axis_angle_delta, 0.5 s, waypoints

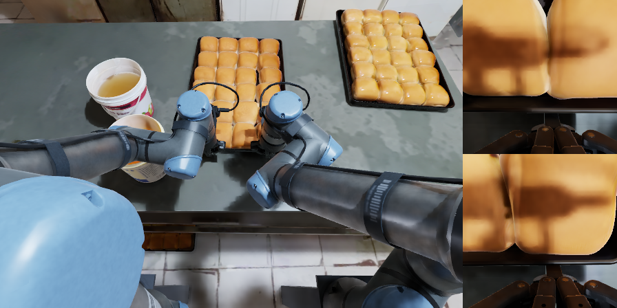R 446 -111 28, 14 0 -99, -5 -100 0, 0. L 453 93 25, 14 0 -99, -5 -100 -1, 0. Camera 63 -1 753, 47 2 -88, 1 -100 -2

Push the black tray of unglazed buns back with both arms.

right position: 3.5 -0.2 0.0; rotation: -0.25 -0.97 0.00 0.8; gripper: 0.0
left position: 3.6 -0.1 0.1; rotation: 0.13 -0.90 0.42 0.2
